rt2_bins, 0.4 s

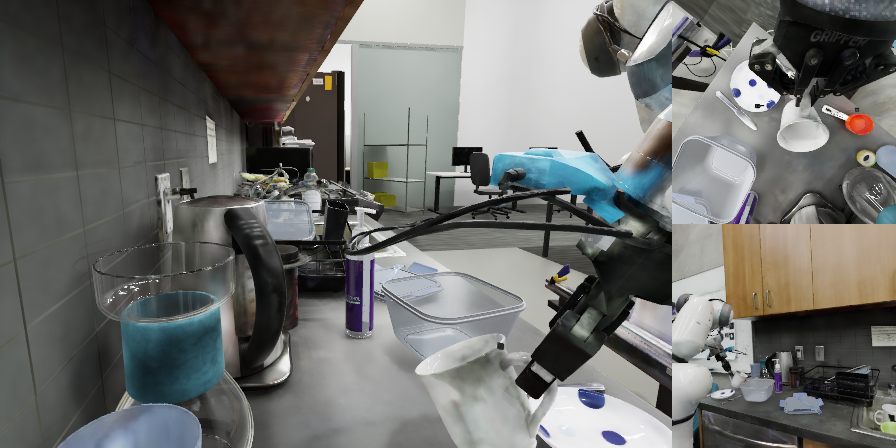R 516 421 115, 30 -32 -90, 71 71 -2, 19. Camera 701 722 304, -4 -98 -19, -100 4 0

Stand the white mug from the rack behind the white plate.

0 116 139 105 72 73 135 254
